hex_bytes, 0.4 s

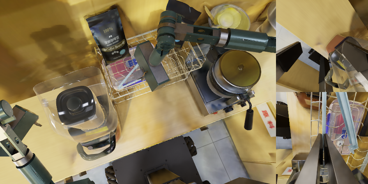R 23 743 282, -17 98 4, -44 -11 89, 1. L -396 759 63, -2 100 -1, 48 2 88, 80. Camera 1070, 0 96 29, 100 0 0

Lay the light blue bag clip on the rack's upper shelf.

7C185C82A800800800FFF800800800800800800003
